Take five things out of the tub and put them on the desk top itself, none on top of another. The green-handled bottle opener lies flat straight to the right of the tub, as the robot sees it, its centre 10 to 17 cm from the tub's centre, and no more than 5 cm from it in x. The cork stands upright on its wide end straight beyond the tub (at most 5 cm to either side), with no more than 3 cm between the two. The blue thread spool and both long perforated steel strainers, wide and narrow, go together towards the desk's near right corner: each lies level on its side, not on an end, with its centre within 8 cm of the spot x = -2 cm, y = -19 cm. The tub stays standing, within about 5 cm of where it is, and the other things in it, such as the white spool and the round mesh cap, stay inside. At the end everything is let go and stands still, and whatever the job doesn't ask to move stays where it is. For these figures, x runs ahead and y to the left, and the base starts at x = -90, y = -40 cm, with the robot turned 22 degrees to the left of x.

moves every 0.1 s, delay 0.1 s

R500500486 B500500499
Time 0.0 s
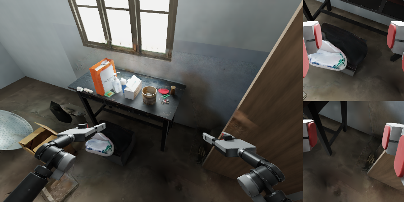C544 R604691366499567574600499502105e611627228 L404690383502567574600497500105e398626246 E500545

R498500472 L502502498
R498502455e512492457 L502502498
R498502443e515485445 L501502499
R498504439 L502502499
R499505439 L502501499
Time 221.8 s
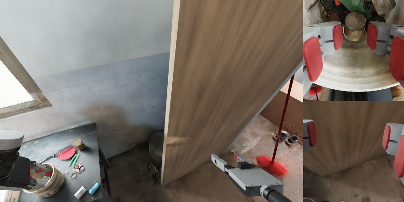C544 R601686326500567574600499501106e610615190 L357711308525596513447502585045e389600282 E500545

hold
hold
hold
L500503500
L501507500
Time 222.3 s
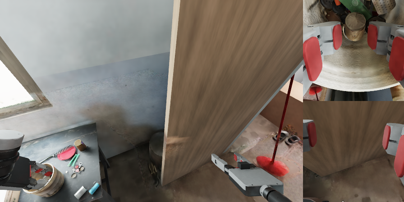C544 R601686326500567574600499501106e610615190 L357711308525596513447502585045e389601281 E500545

L501507500
L501507500
L501507501
L500507500
L500504500500500501482
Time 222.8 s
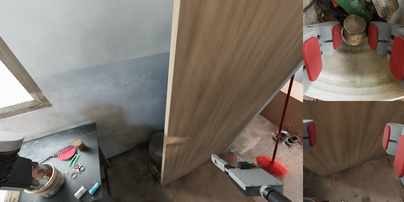C544 R601686326500567574600499501106e610615190 L357715309525596513447502585047e389602281 E500545

L500501500500500501483
hold
hold
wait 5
L499497499
L498494498
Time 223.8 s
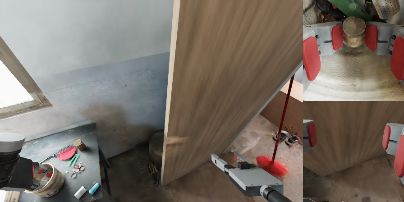C544 R601686326500567574600499501106e610615190 L357715308524596513447502585033e389602280 E500545

L497493499
L497493499
L497493499
L497492500
L499495501
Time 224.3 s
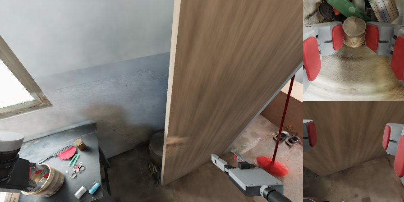C544 R601686326500567574600499501106e610615190 L355713306524596513448502585032e389601281 E500545

L500496502
L501498502
L501498502
L500499502
L500499502
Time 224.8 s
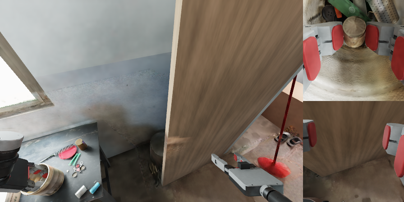C544 R601686326500567574600499501106e610615190 L355712306524596513447502585032e389601281 E500545

L501499502 B500500495
L501499502
L501499502
L501499502
L501499502 B500500494
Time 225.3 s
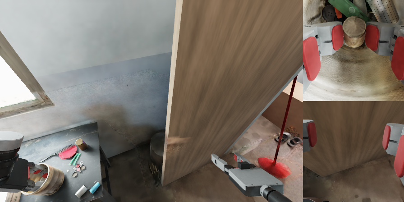C544 R601686326500567574600499501106e610615190 L355712306524596513447502585032e389601281 E500545

B500500492
L500500501500500499505 B500500494
L500500502500500499505
L501499502500500500505
L501499502500500500505
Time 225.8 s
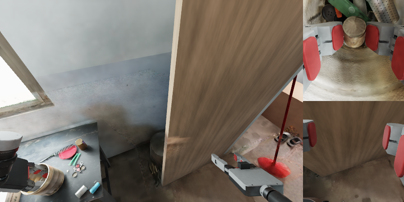C544 R601686326500567574600499500106e610615190 L355712306524596513447502585032e388601281 E500545

L501500502500500500505
L501500503500500500505
L500499502500500500505
L500499501500500500505 B500500494
L501500502500500500505
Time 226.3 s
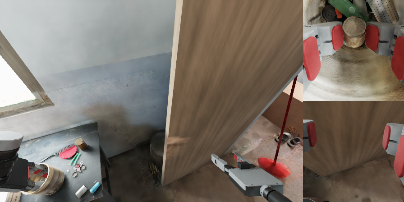C544 R601686326501567574600499500106e610615190 L355712307524596512447502585032e389601281 E500545

L501500502500500500505
L501500502500500500505
L501500502500500500505 B500500494
L501500502500500500505 B500500492
L500500501500500500505 B500500492
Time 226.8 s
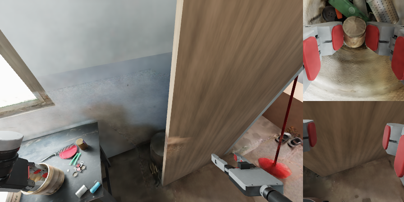C544 R601686326501567574600499500106e610615190 L355711307524596513447502585032e389601281 E500545

L501500501500500500505 B500500495
L501500502500501500505
L501500502500501500505 B500500494
L501500502500500500505 B500500491
L501500501500500500505 B500500490
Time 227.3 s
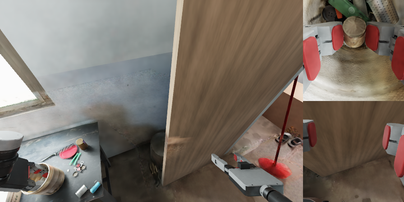C544 R601686326500567574600499501106e610615190 L355711307524596513447502585032e389601281 E500545

L500500501500500500505 B500500494
L501499502501501500505
L502499502501501500505
L500500502500500500505 B500500494
L500500501500500500505 B500500491
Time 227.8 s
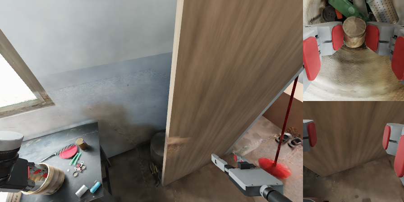C544 R601686326500567574600499501106e610615190 L355711307524596514447501585032e389601281 E500545

L501500501500501500505 B500500490
L501500501500501500505 B500500493
L500500502500500500505
L501500502500500500505
L501500502500500500505
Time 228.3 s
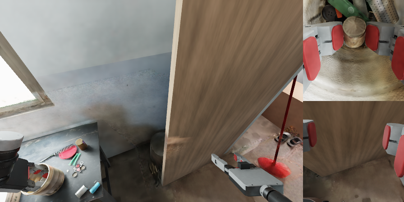C544 R601686326500567574600499501106e610615190 L355712306524596513447502585031e389601281 E500545

L500499502500500500505
L500499502500500500505
L501500502500500500505
L501500503500500500505
L500499503500500500505
L501499502501501500505
